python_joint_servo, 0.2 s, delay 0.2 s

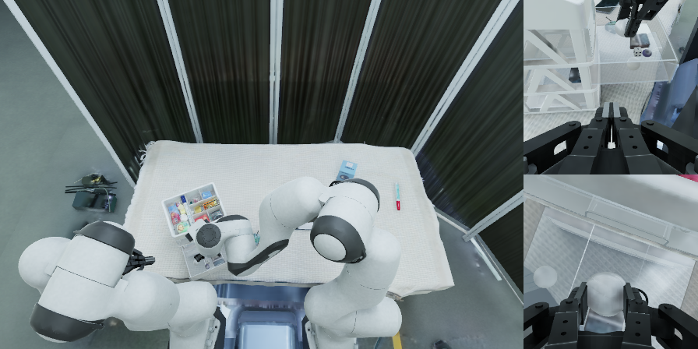R joints -8 18 67 -142 -57 154 17, 242 203 128, 22 16 -96, 70 -71 4, 30. L joints 10 -7 62 -155 -28 105 112, 186 420 156, 31 -76 -58, -92 -38 0, 1. Camera -161 -24 1243, 56 3 -83, 3 -100 -2
right.servo_j([-0.135, 0.319, 1.161, -2.473, -0.995, 2.684, 0.295])
right.gripper.move(0.030)
left.servo_j([0.175, -0.116, 1.091, -2.701, -0.497, 1.829, 1.958])
left.gripper.move(0.001)

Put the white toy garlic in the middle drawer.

right.servo_j([-0.015, 0.413, 1.037, -2.417, -1.104, 2.693, 0.368])
right.gripper.move(0.000)
left.gripper.move(0.000)
